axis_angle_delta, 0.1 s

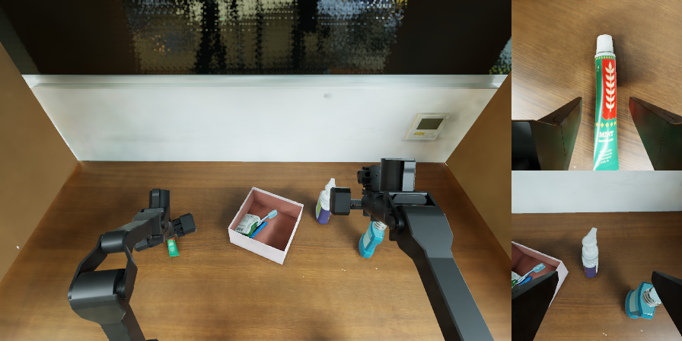R 353 -253 296, 74 -3 -67, -4 -100 1, 86. L 392 305 32, 37 16 -91, 39 -92 0, 44. Camera -48 12 826, 68 0 -73, 0 -100 0

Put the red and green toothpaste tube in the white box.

left position: 0.3 0.1 -0.7; rotation: 0.74 0.02 0.68 0.2; gripper: 4.6
